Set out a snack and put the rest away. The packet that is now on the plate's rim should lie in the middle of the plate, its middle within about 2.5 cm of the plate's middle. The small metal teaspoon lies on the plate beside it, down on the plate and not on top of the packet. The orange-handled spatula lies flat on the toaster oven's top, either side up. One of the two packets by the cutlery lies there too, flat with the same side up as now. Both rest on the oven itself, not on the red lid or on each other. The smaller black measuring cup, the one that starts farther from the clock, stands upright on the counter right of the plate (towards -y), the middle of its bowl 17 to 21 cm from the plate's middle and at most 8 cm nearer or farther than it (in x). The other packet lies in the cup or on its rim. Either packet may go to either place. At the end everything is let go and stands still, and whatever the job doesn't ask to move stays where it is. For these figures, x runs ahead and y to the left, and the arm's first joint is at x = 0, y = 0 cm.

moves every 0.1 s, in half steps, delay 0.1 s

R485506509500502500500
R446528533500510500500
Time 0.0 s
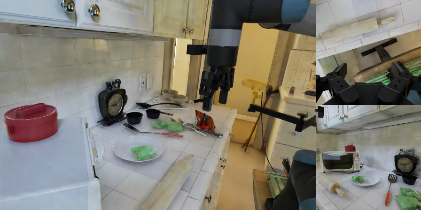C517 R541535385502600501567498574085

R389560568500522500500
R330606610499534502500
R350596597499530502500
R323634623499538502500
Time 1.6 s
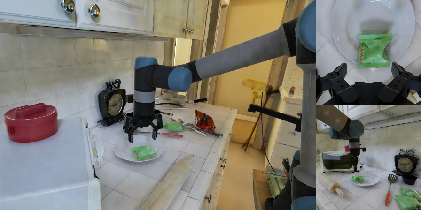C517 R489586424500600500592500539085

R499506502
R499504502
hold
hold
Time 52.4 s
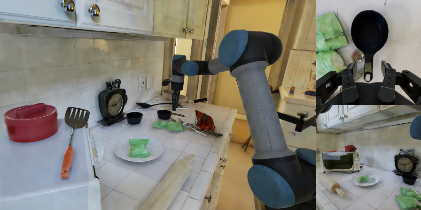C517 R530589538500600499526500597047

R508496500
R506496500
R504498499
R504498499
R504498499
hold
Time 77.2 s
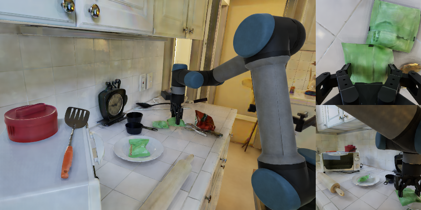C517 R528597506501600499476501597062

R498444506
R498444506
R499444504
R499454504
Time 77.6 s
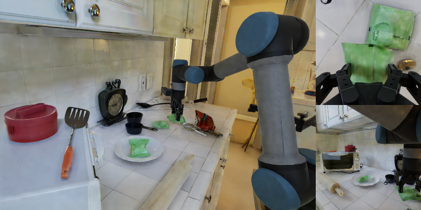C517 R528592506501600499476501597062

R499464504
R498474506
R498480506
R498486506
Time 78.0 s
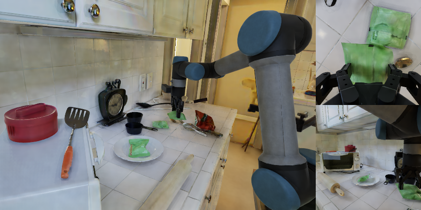C517 R528588506501600499476501597062

R499492504
R499496502
hold
hold
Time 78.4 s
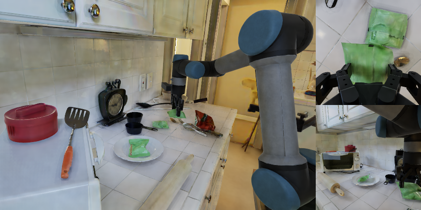C517 R528587507500600500476500597062

R502504501
R502504501
R502504501
R502504501
R502504499
R501504498
R501504498
R501504498
hold
R468502496
R387498481
R281496452
R295494454
R230496418500498500490
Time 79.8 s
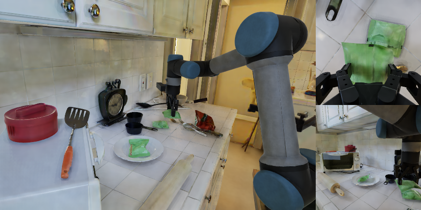C517 R514587504500600500476500597062

R291496428
R267500401
R294502402
R345502422
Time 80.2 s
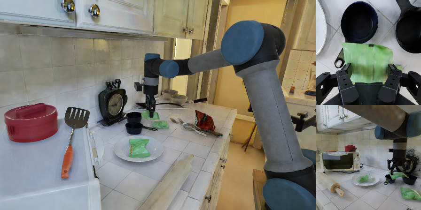C517 R487587495500600500475501597062

R395500443
R440500468
R469498484
R484498492
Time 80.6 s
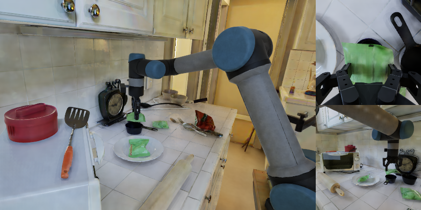C517 R475587488500600500475501597062

R491498496
R496498499
hold
R503498503
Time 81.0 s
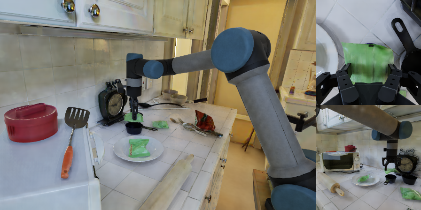C517 R473587488500600500475500597062

R505500503
R505500503
R506500502
R504500501
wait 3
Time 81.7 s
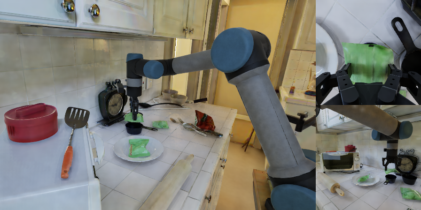C517 R474587488500600500475500597062

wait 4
R500512500
R500524500
R500530500
R500534500
R500536500
R500536500
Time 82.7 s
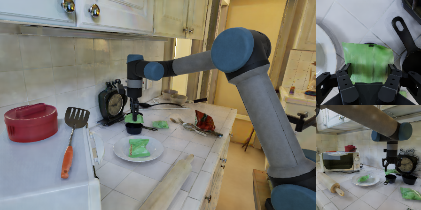C517 R474589488500600500475500597062

R500536500
R500534500
R500532500
R500528500
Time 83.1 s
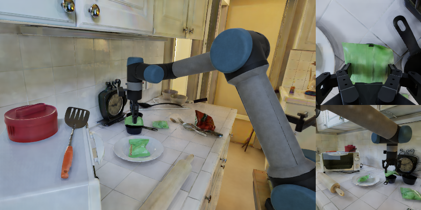C517 R474592488500600500475500597062

R500526500
R500522500
R500518500
R501514498500498500523
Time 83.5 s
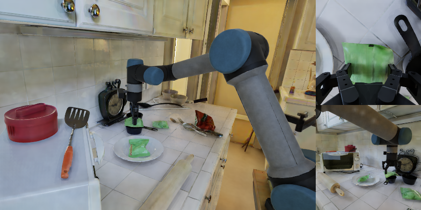C517 R474594488500600500475500597062

R501512498500498500523
R501512498500498500523
R500508500498498499523
R500506500498500499520
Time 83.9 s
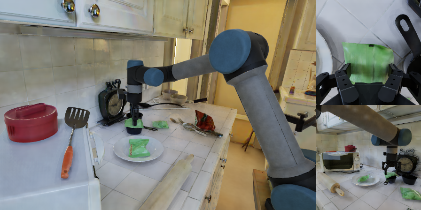C517 R474595488500600500474500597080

R500502500500500500505
hold
R499496502
R499496502
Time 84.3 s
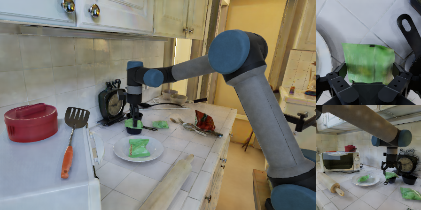C517 R474596488500600500474500597085

R500496500
R500496500
R500496500
R500496500
R500484500
R500472500
R500466500
R500458500
R500452500
R500448500
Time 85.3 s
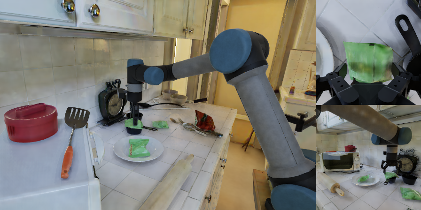C517 R474592488500600500474500597085

R498448501
R498446501
R498446501
R498454501
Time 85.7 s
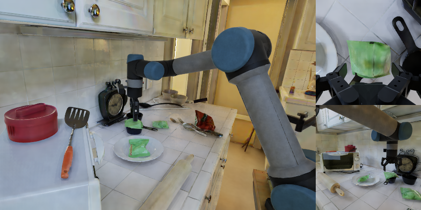C517 R474587488500600500474500597085

R498466501
R498476501
R498484499
R500490500
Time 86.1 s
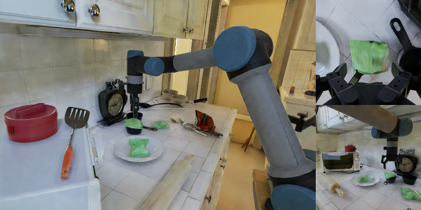C517 R474583488500600500474500597085

R500492500
R500496500
hold
hold
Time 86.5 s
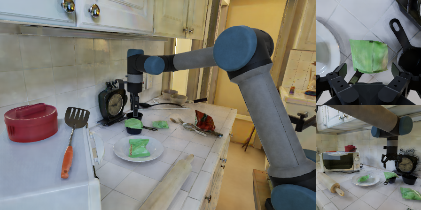C517 R474582488500600500474500597085

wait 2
R512504516498508499500
R548510554498528499500
R602516608498558499500
R665526659500590500500
R650524639500580500500
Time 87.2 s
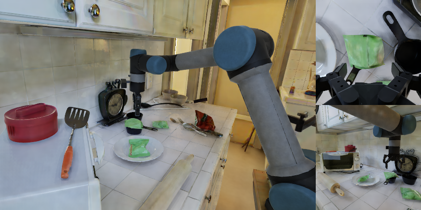C517 R481583496500600500488500599085

R691528660500598500500
R721532664500610500500
R685526630498590499500
R702528628498596499500
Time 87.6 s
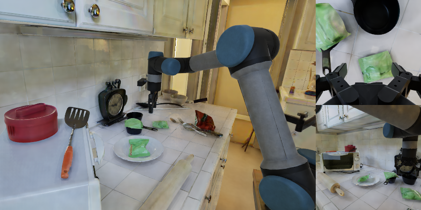C517 R503586515499600500529500596085

R694526611498590499500
R667524590498576499500
R622518563500556500500
R577514537500536500500
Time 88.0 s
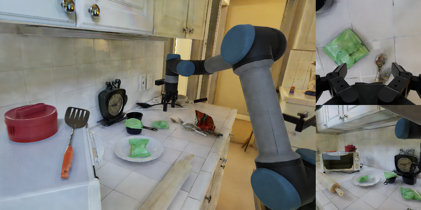C517 R524588528500600500560500580085

R543510518500520500500
R523506508500510500500
R512506503
R506504500
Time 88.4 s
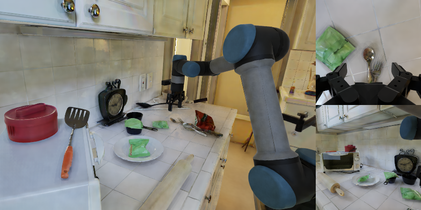C517 R529589530499600500566500575085

R504504499
R502504499
hold
hold
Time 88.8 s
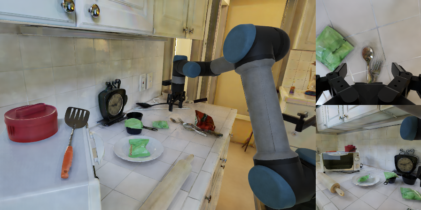C517 R530589530500600500567500575085

hold
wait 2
R494510500500494500482
R489520503500488500482
R489520503500488500482
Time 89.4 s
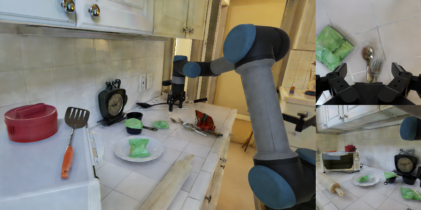C517 R530590530499600500566500575085

R487530503499484498490
R487534503499482498474
R487532503499484498480
R489532503500488500474
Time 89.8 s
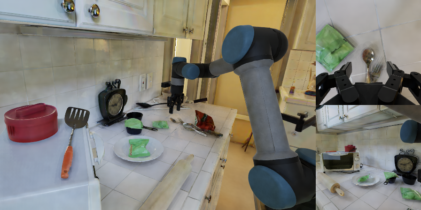C517 R529593531500600500561500579067

R491532504500490500474
R491532502500494500486
R492532500500496500494
R494532498
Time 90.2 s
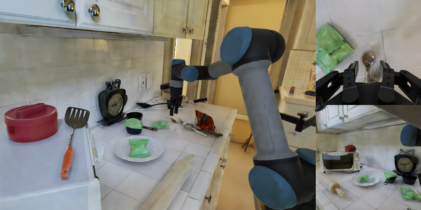C517 R528596531500600500558500581041

R494532498
R494530498498496499500
R494526498
R496524499
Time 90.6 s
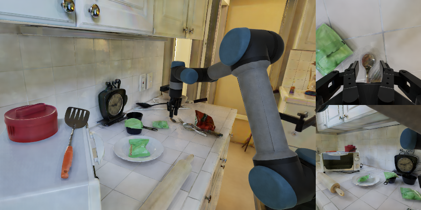C517 R528598531500600501557500582041

R497522497
R497522497
R497522497
R497522497
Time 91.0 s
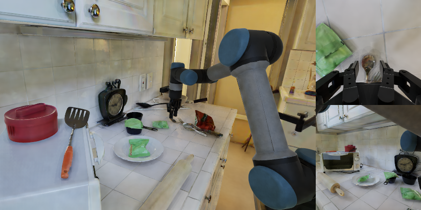C517 R527600532500600500557500582041

R497520497
R497520497
R497518497
R497518497
